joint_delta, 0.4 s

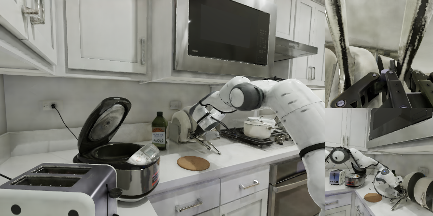R joints -11 37 -11 -90 68 165 -77, 789 -302 78, 73 -8 -68, 5 100 -6, 12. Camera -15 572 392, 80 -59 -8, -59 -81 1

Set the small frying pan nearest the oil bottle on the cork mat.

R550376441407406470593488
